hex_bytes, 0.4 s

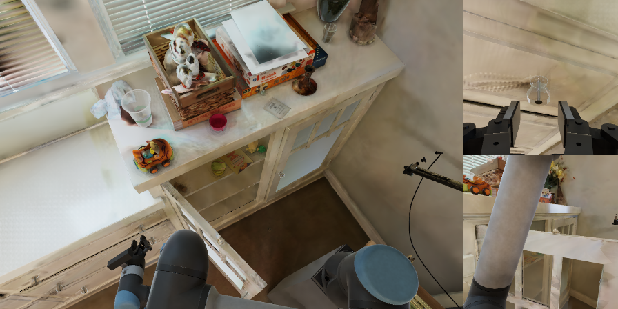R -354 1198 238, -15 59 79, 82 -37 43, 33. Camera 1256, 1 89 46, 100 -1 0

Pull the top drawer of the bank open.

7FE7FB8098008008009C7
